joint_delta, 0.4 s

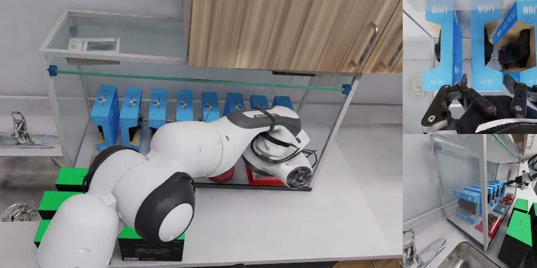R joints -35 37 -21 -86 101 130 -113, 628 -571 186, 92 -6 -39, 7 100 0, 74. Camera -122 -204 923, 69 -14 -71, -10 -99 10

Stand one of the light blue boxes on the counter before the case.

R503519503526497512515456
